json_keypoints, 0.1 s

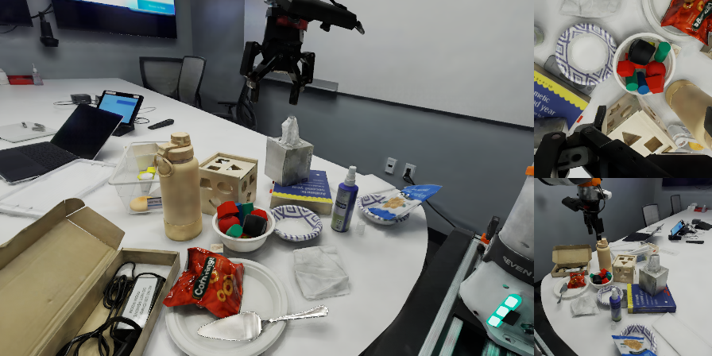R 458 161 344, 3 8 -100, 26 96 8, 88. Camera 75 565 446, 63 -65 -43, -70 -71 6
{"arm": {"points": [455.1, 151.3, 463.6, 444.2, 108.7, 339.5, 472.1, 212.9, 348.5]}}

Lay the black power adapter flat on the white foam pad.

{"arm": {"points": [457.1, 164.6, 458.1, 449.5, 126.1, 334.9, 470.8, 219.8, 342.0]}}
